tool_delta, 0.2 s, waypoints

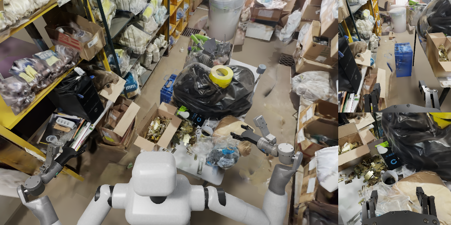R 378 878 469, -49 50 71, 83 0 56, 72. L -457 917 403, 39 25 89, 92 1 -40, 72. Camera 1199, 1 84 55, 100 -2 0

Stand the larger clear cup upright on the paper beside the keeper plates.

R532504508503500493501
